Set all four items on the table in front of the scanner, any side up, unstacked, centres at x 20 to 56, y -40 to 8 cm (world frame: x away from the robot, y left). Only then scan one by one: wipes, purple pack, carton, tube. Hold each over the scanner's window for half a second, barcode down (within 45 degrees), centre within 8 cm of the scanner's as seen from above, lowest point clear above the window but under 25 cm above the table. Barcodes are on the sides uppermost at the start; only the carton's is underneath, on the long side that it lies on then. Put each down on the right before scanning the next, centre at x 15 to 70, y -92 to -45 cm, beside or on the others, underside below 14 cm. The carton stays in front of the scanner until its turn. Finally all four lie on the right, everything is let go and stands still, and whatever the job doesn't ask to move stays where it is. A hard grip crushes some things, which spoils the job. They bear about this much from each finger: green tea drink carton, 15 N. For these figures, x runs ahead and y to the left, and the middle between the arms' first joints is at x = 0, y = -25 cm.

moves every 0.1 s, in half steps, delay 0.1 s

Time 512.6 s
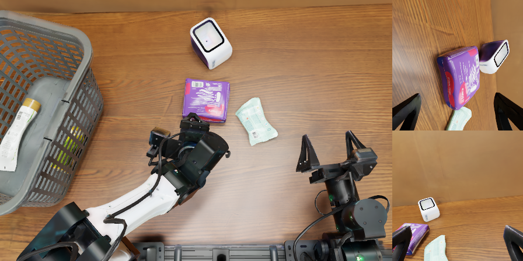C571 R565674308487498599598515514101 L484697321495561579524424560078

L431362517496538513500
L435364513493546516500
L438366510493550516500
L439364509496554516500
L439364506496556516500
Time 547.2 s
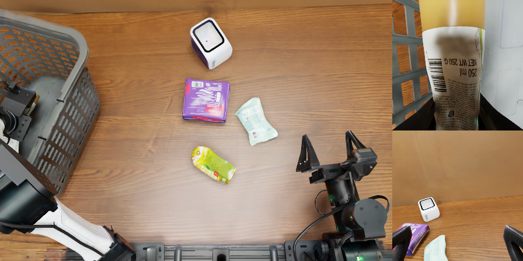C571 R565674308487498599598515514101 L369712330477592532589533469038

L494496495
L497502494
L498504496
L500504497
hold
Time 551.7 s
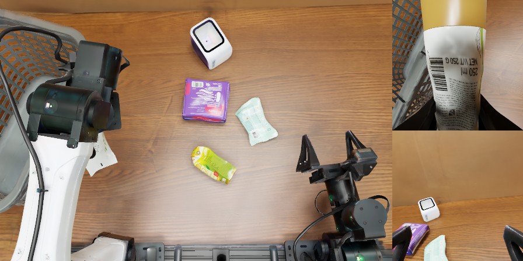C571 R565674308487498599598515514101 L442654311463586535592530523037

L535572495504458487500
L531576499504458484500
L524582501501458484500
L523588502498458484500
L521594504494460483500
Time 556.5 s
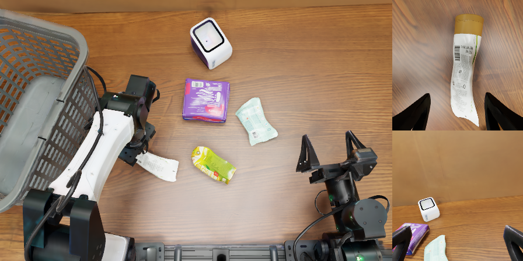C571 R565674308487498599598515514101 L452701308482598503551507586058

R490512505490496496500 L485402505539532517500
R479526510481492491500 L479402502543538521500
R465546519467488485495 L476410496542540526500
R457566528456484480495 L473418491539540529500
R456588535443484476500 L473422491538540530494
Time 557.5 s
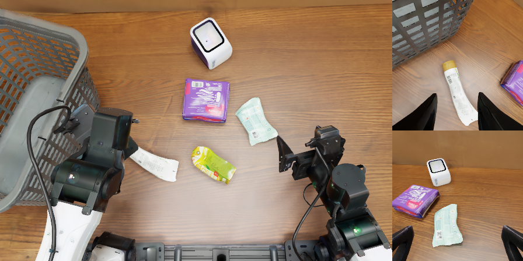C571 R552687313472535589596507528097 L445671305476578557582485556041

R453598532444484469500 L478426482535538533488
R453604530443484468500 L480426481535538533488
R457598525448484470500 L490428479532538533488
R464588521455486474500 L497434480529538530488
R475574515466490481500 L504454487519532524489
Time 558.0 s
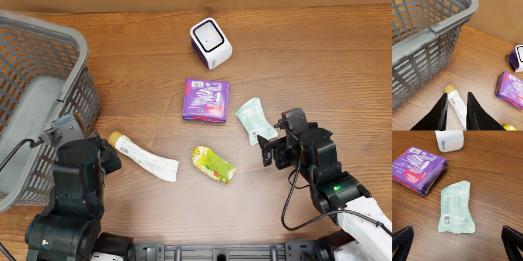C571 R542699319470563571593502537097 L440655302477555580593487535018

R485566508473494485500 L508462488516530521491
R489562503476494488500 L512462490518528519493
R489562500476496488500 L512458487520526516495
R490562499476496488500 L514462488519524515500
R491560497477496489500 L514474491512518511500
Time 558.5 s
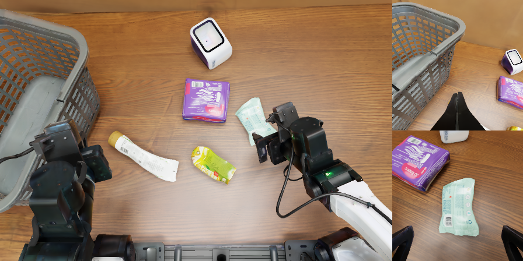C571 R540701321471568567592500540097 L439648300482543588597495522000

R494558497480498489500 L515476492510518510500
R494556497480498489500 L513474493513514510500
R494556497480498489500 L510468490516514509500
R496556499480498489500 L511468488516514509500
R500554497481498491500 L510470490514514508500
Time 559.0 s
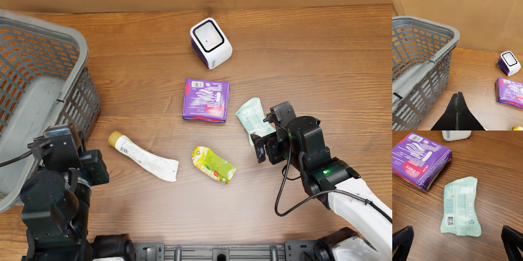C571 R539702321471570565591500541097 L439645299486538591599499516000

R501546496484500493500 L513476493513514507500
R501536496489500495500 L514482494509512505500
R503524497493500496500 L515486495507510504500
R501514499 L513486495506508503500
R501506499 L511486494506506503500
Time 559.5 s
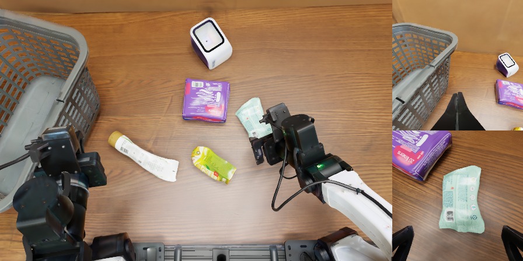C571 R539708320473575560591500541097 L439644298488535593599501513000

L511486494506506503500
L508486494506504503500
L506488497506504503500
L504492498
L501494499
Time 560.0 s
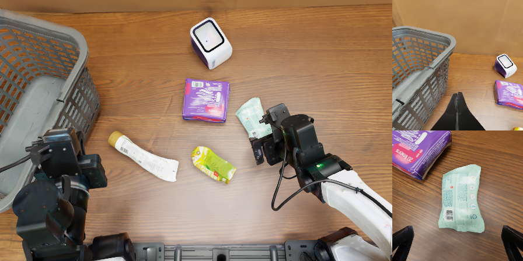C571 R539708320473575560591500541097 L440642298489533594599502511000

hold
hold
hold
hold
hold
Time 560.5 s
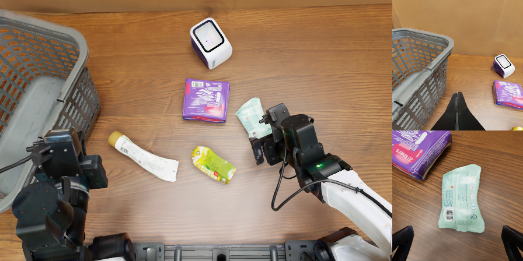C571 R539708320473575560591500541097 L441642298490532594600502509000

R496520513
R492538526
R490556534
R492558531496502499500
R496546524
R496534524
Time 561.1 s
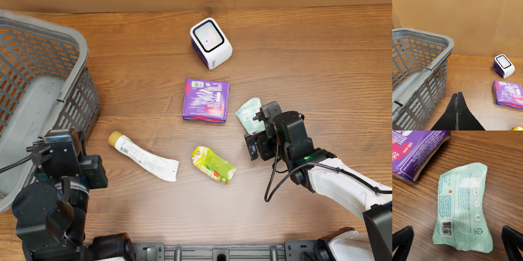C571 R537718325474577558591500542097 L441642298490532594600502510000

R495522528
R496522524
R499518518
R502514516
R502510516
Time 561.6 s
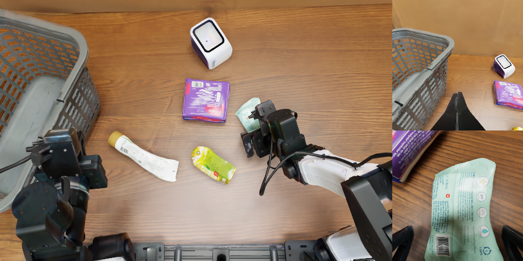C571 R536724329474577558591500542097 L440642298490532594600502510000

R502510516
R500510517
R502508516
R502506513
R503504511
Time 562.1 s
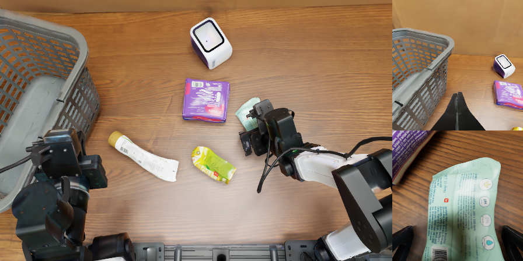C571 R535726331474577558591500542097 L440642298490532594600502510000

R504504507501504501495
R504504504501504501495
R506504503501502501492
R504504501499502501492
R506504500499502501492
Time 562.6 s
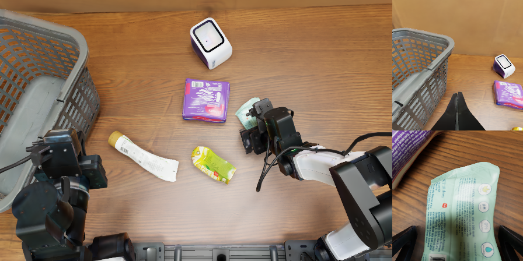C571 R535726332474576560591499541086 L440642298490532594600502510000

R506504500499502501492
R504504498499502501492
R503504497499502501492
R503504497499500501492
R501504496499500501492
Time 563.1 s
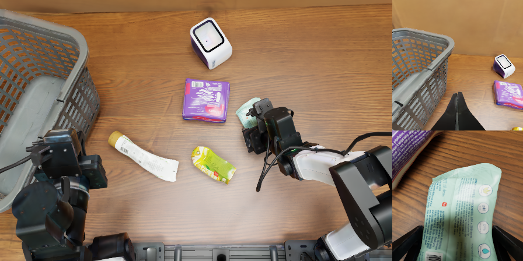C571 R535726332474576560591499541074 L440642298490532594600502510000

R501504496499500501492
R503504497499500501495
R501504496499500501506
R501504496
R503504494
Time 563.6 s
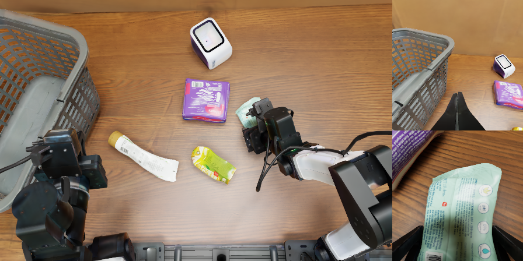C571 R535726332474576560591499541074 L440642298490532594600502510000

R503504494
R503504494
R501504496
R501504496
R501504496
R501504496
R503504497
R501504496
R501504496
R501504496
R501504496
R501504496
R503504497
R501502496
R501492496
R503482497
R500470500
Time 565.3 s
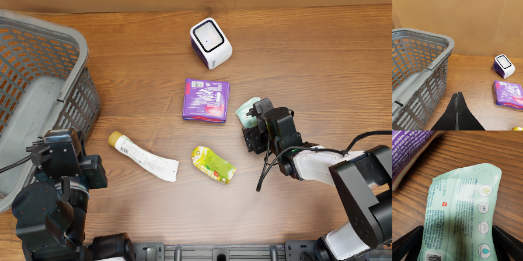C571 R535726332473576560591500541074 L440642298490532594600502510000

R499460504
R497460511
R493460519510500501500
R492462523513500501500
R492462526513500501500
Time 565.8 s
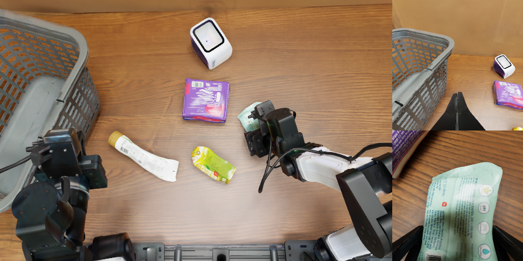C571 R536726328474579555591501541074 L440642298490532594600502510000

R492462526513500501500
R492462526513500501500
R492462526513500501500
R491466524510500501500
R493476519508500500500
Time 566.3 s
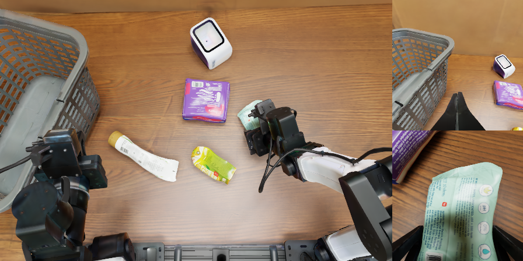C571 R535724330474578557591501541074 L440642298490532594600502510000

R497488511
R499498504
hold
hold
hold
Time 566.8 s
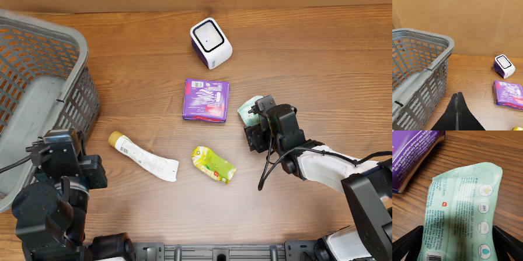C571 R535722331474577559592500540074 L440642298490532594600502510000

hold
hold
hold
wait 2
R501476501503498497500
R503452506507496496500
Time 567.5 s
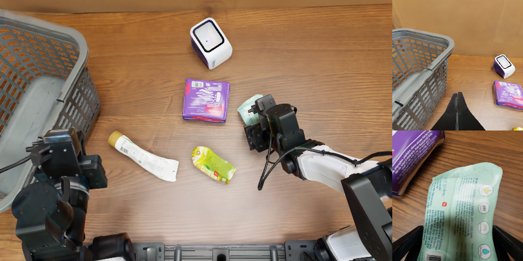C571 R535721332474576560592500540074 L440642298490532594600502510000

R505434518518492490500
R507430531529490484500
R510446537535488475500
R510458539537486469500
R507462539539486465500
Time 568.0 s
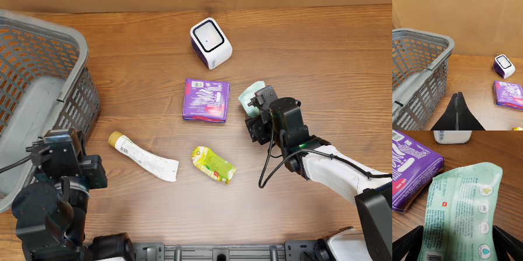C571 R536708339476565572588483544074 L440642298490532594600502510000

R502470538536484462500
R498478537534484461500
R497490535533484459500
R491492536531484458500
R488492536531486458500
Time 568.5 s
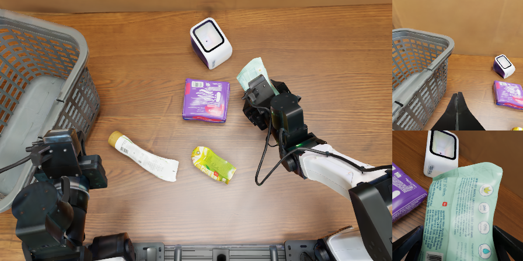C571 R534698349479544587578453542074 L440642298490532594600502510000

R486492539531486458500
R484488540533486459500
R484490540531486458500
R484490540530486460500
R483492542530486460500
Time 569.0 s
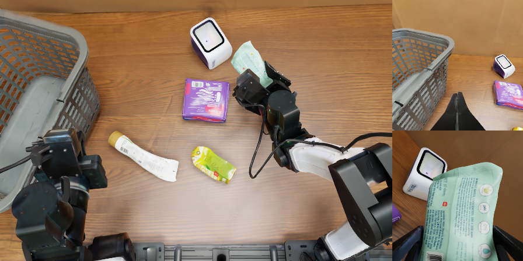C571 R531691358479525595564430532074 L440642298490532594600502510000

R483492542531486458500
R480494542531484458500
R481494543531484458500
R483494544531484461500
R483494544531484461500
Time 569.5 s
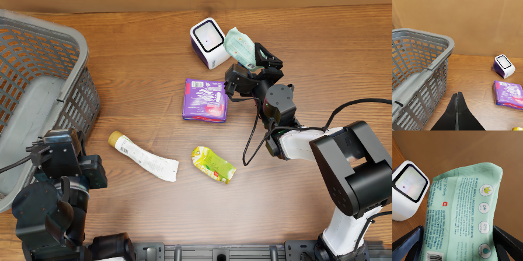C571 R527683367474502597544411514074 L440642298490532594600502510000

R480496542533484459500
R479496543533484459500
R479498543533484459500
R480498542534482461500
R478498540534482461500
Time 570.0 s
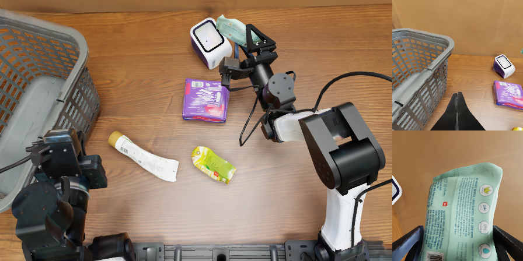C571 R523676377465482592524403491074 L440642298490532594600502510000

R477500539534484461500
R476500537536484462500
R476502537536484462500
R478506537536484462500
R481506534536484462500
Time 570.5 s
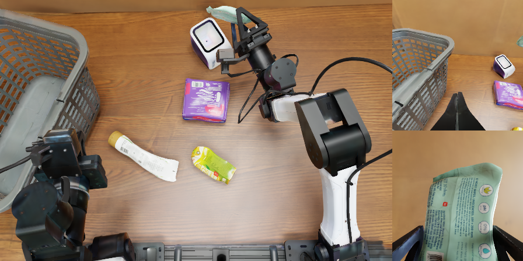C571 R518668386450465579505408462074 L440642298490532594600502510000

R481506532537484464500
R481508529537484464500
R482512527539484465500
R484516526539486465500
R486522523539486468500
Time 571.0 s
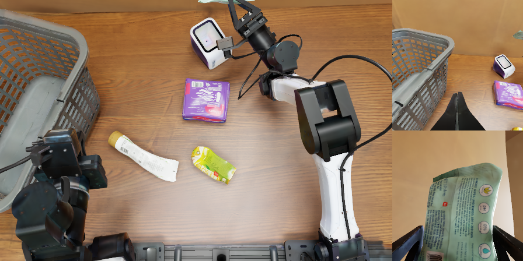C571 R514662393437454563494422438074 L440642298490532594600502510000

R486524520539486468500
R489530517537486469500
R492534514539488471500
R495540509537488472500
R496546504537490472500
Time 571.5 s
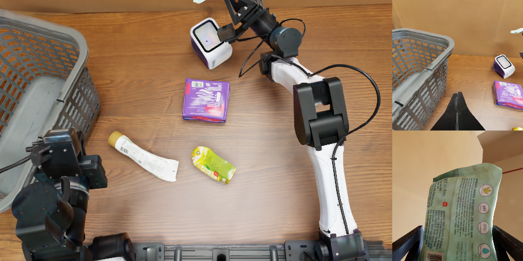C571 R511658396425448541490448415074 L440642298490532594600502510000

R499548501532492475500
R501548501526492478500
R504546504514496485500
R507546510501498490500
R509544514493500493500
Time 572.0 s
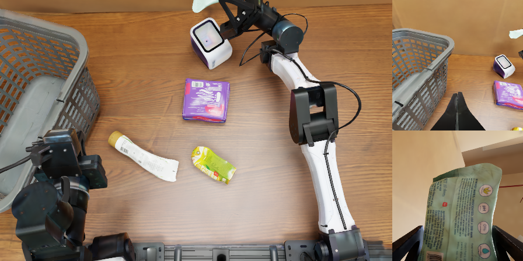C571 R509659394417449523490472404074 L440642298490532594600502510000

R512540517490502496500
R513540518490502499500
R513538518490504499500
R512536517490504499500
R507526513493502499500
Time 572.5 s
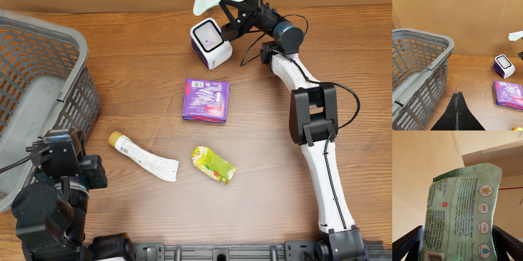C571 R510661394416450523490472405074 L440642298490532594600502510000

R502520507494500500500
R499516504
R499506501
R499494499
R499492499
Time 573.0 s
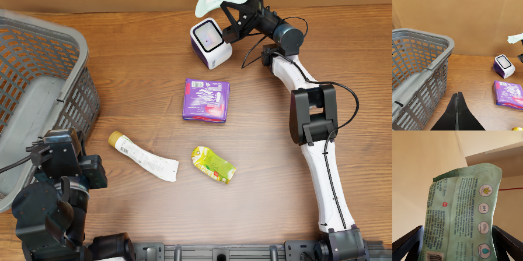C571 R511665396416452526489469406074 L440642298490532594600502510000

R499492499
R499492499
R499492499
R499492499
R499494499
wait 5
R504500504489504503500
R509498508479508508500
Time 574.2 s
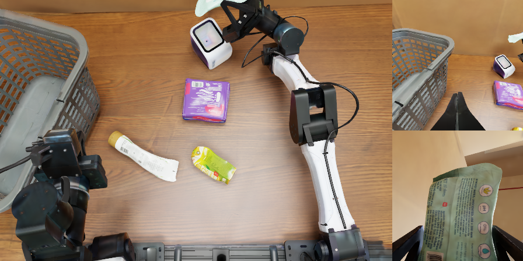C571 R511665396417451526489468406074 L440642298490532594600502510000

R514492508466510512500
R521454501468514519500
R528422491470516523500
R532416486470518526500
R532430481468518528500
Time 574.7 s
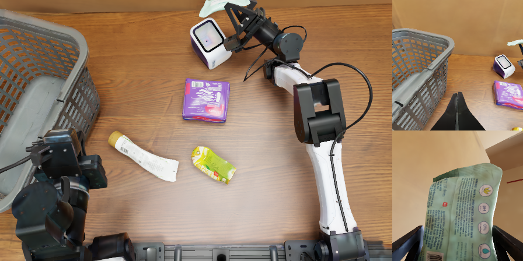C571 R515673399423457547485441420074 L440642298490532594600502510000

R530448477467518529500
R527460471465516531500
R527460465465514531500
R529458458467514532500
R533456454468516533500
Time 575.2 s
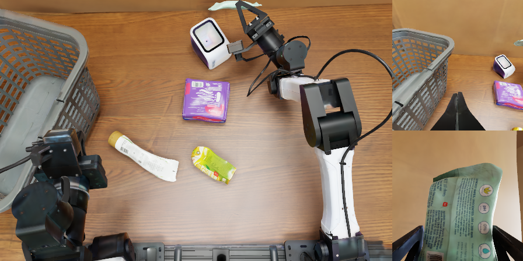C571 R522674395439464570488417446073 L440642298490532594600502510000

R534462450470516535500
R533470448470516538500
R535476445470516538500
R537478441470516540500
R539478438471516542500
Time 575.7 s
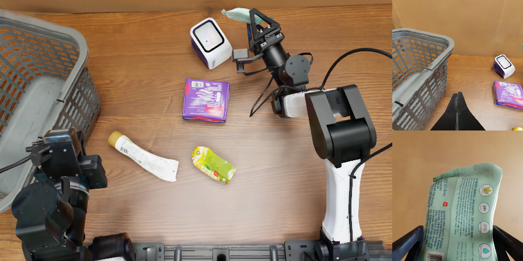C571 R529677388454473585498405468073 L440642298490532594600502510000

R539482438473516543500
R539488435473516543500
R539494435473516543500
R539496435473516543500
R541498434473516543500
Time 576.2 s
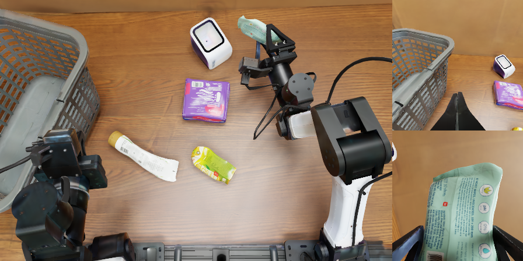C571 R539682377474486596520402492073 L440642298490532594600502510000

R539500432473516543500
R538500431474516545500
R536502430476516546500
R536504430476518546500
R536508430476518546500
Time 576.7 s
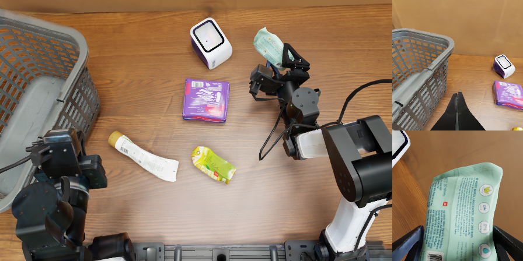C571 R547688367488504599540409508073 L440642298490532594600502510000

R535508431477518547500
R535510431477518547500
R535512431477518547500
R535512431479518549500
R535512431480518547500
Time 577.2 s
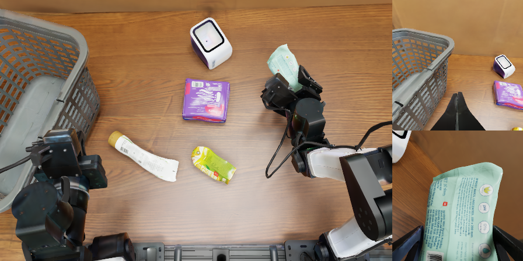C571 R555695354500525597563425520073 L440642298490532594600502510000

R535516431480520547500
R539520432480520547500
R542522432479522549500
R539524432477522547500
R531524433479520549500
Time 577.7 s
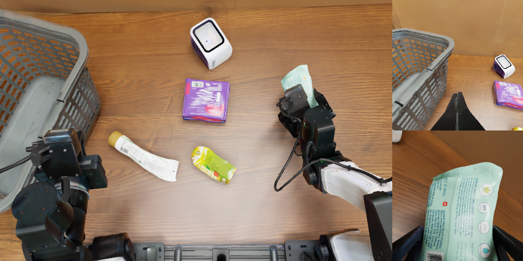C571 R565703340508548587584449520073 L440642298490532594600502510000

R525524436480518550500
R522530433479518549500
R519532433479518549500
R517532433479518549500
R515534434479518549500
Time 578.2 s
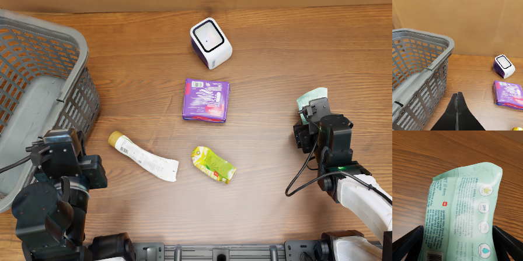C571 R572709329509564576595472512073 L440642298490532594600502510000

R510540440480514544500
R503542448484510540500
R492534459490504531500
R485536472495500523500
R482536481498496517500
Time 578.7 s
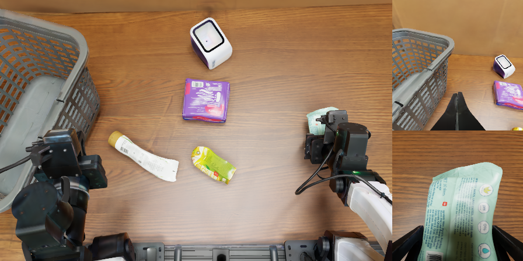C571 R577716320504575566600494501073 L440642298490532594600502510000

R485542481496496513500
R488540478496496510500
R488534478497496509500
R488524481497496509500
R488524481497496509500
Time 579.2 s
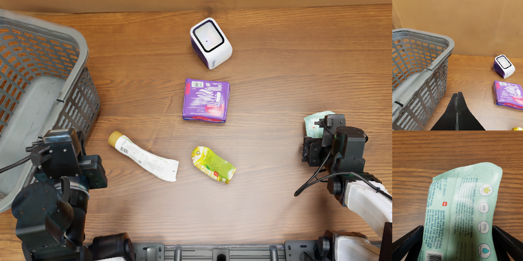C571 R577721319502576565600496501073 L440642298490532594600502510000

R490524485500496508500
R490528482499496507500
R488528481497496509500
R488520481497496509500
R488516483499496507500
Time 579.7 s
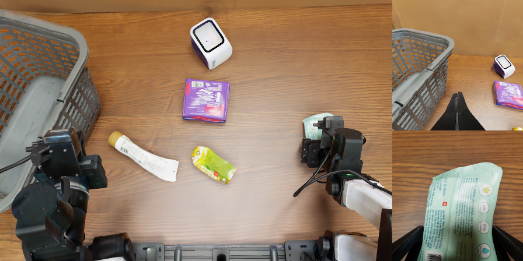C571 R577724319502576565600496501073 L440642298490532594600502510000

R488512483499496507528
R490512482499496507528
R488510481499496507515
R488510481499496507500
R491506486500496506500
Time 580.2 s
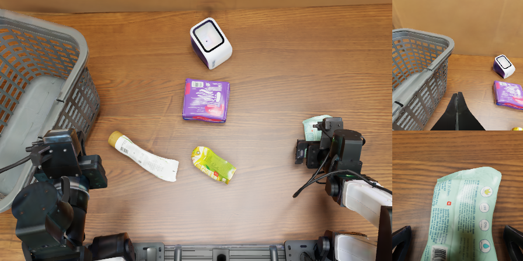C571 R576725318501577564600498502100 L440642298490532594600502510000

R494498495
R497494500
R499496501
R499498501
hold
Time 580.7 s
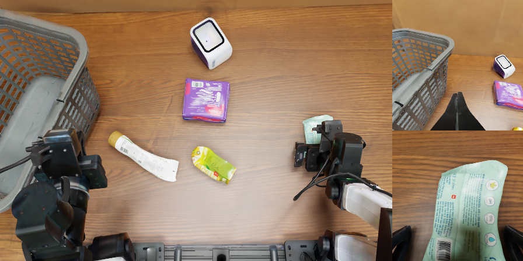C571 R575725317498576565600500503100 L440642298490532594600502510000

hold
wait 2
R501476490 L509514511496504496500
R499454480 L518528525490510493500
R494438489500498503500 L528550540484516491500
R489436503500498508500 L540572554476522488500
